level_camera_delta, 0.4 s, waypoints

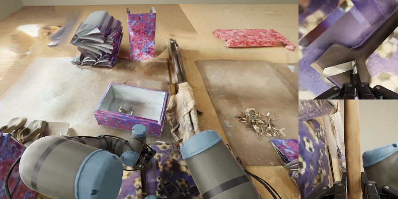R 249 866 215, 91 0 41, 7 -98 -16, 28. L -63 969 366, -5 99 -17, -60 -16 -78, 5. Camera 1005, 0 73 68, 100 0 0

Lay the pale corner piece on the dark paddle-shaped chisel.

R500500500500500500473 L500501500500500500526
